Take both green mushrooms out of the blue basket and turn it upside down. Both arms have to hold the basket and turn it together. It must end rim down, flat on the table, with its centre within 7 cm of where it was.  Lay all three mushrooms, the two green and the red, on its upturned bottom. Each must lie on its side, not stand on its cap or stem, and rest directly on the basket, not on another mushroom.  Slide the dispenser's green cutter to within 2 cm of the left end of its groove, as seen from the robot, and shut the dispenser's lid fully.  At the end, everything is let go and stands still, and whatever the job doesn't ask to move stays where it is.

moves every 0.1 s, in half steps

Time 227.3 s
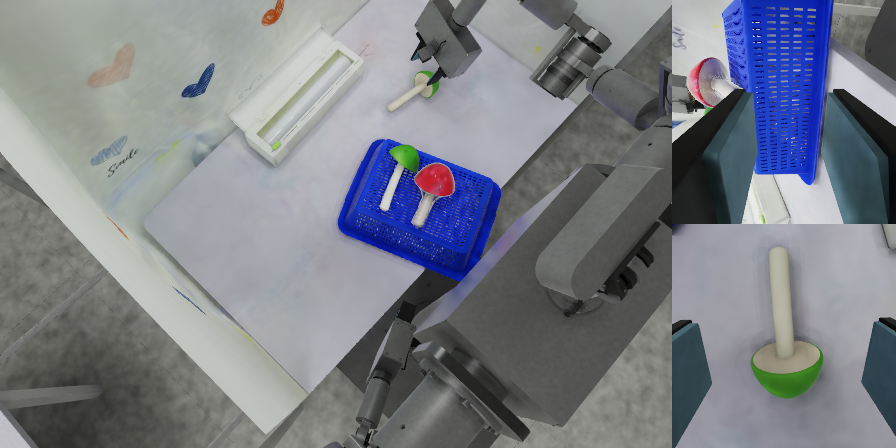C574 R552777426472595491450493586061e626728410 L538777284536541584484591462028e504742161

R504574508500494500488
R500580504500494500486
R499582502498494499490
R496570500
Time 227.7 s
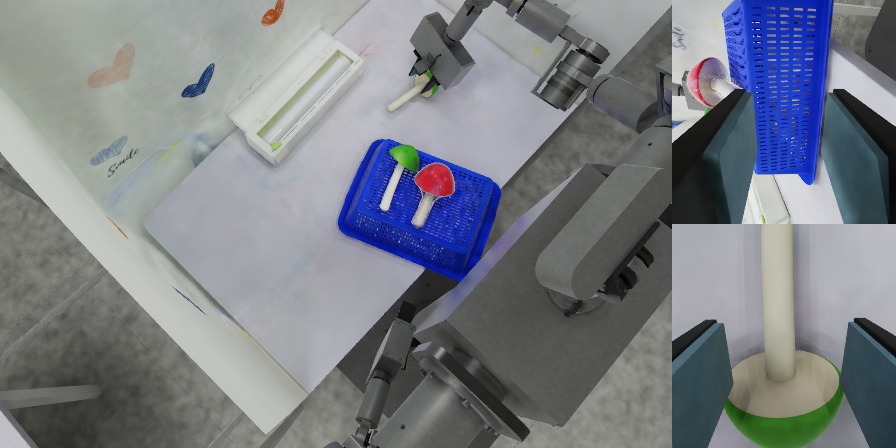C574 R552793428471595489446493584046e627732407 L538777284536541584484591462028e504742161

R491558495
R489544494500498500494
R491534495500498500494
R493520495500500500481
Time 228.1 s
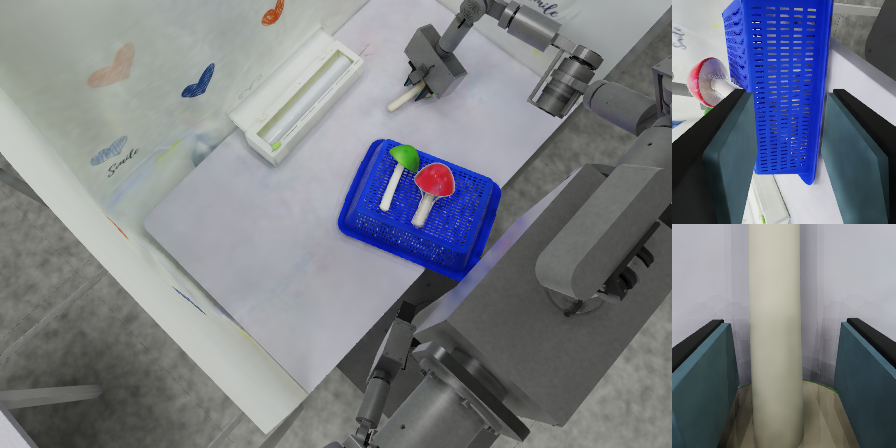C574 R550802427472595489446493584035e625734405 L538777284536541584484591462028e504742161

R497508497500500500483
R499504497500500500481
R500502500500500500485
R500500500500500500493
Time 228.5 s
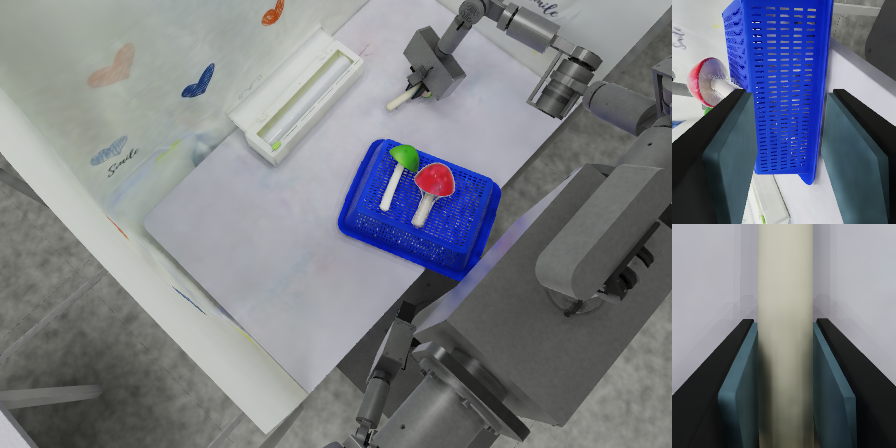C574 R549803427471595489446493584018e624735404 L538777284536541584484591462028e504742161

R500500500500500500494
R500500500500500500494
R500500500500500500504
R499482502
R499464502
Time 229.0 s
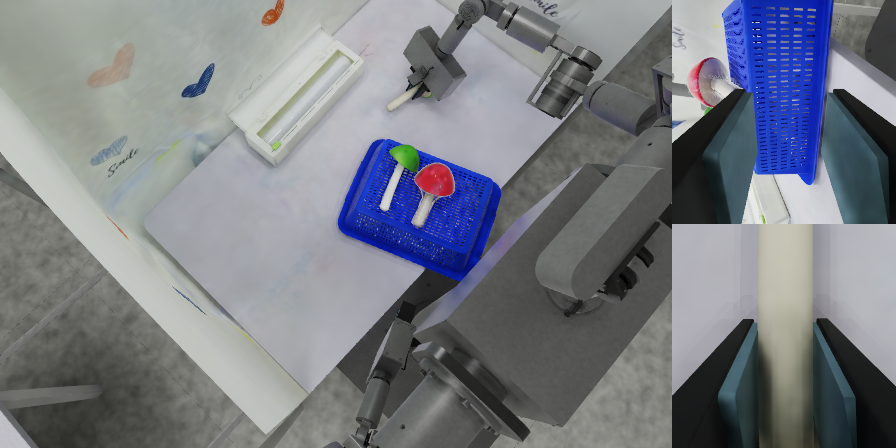C574 R549801426472595489445493583018e624734405 L538777284536541584484591462028e504742161

R482462542519494505500
R467466584538490508500
R460472602545490510500
R456478612551488513500
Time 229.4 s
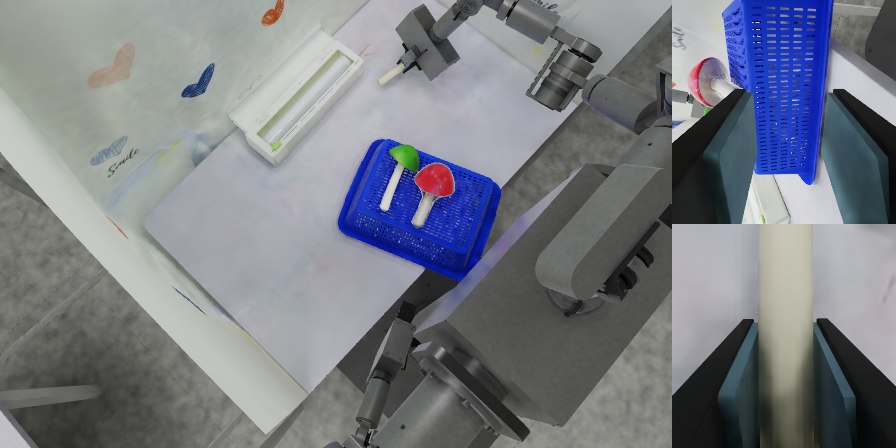C574 R542794445465593514441466574018e623731407 L538777284536541584484591462028e504742161

R449480603547492517500
R442480594543498522500
R430486572534506528500
R418490555527510536500
